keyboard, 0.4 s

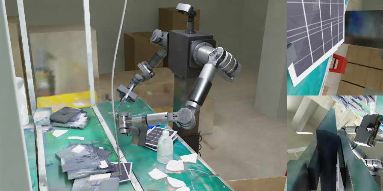R -142 739 1920, -18 6 -98, 82 55 -12, 11. L 33 825 1628, 45 42 79, 21 -91 37, 80. Camera 944, 0 34 94, 100 0 0

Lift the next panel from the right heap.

R> d44 f13 w17 i7 q8 j11 x11
